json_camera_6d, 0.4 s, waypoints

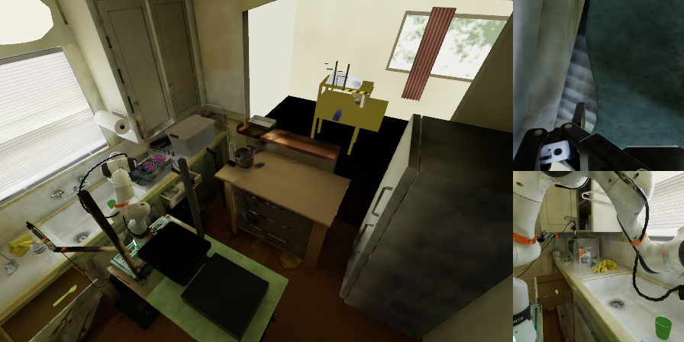R -1214 92 2284, 4 51 86, -12 85 -51, 88. Camera 1755, 0 -76 -64
{"arm": {"position": [-1.214, 0.092, 2.284], "rotation": [0.992, 0.085, -0.095, -0.122, 0.854, -0.506], "gripper": 0.088}}

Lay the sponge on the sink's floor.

{"arm": {"position": [-1.213, 0.092, 2.282], "rotation": [0.991, 0.086, -0.098, -0.124, 0.851, -0.510], "gripper": 0.034}}
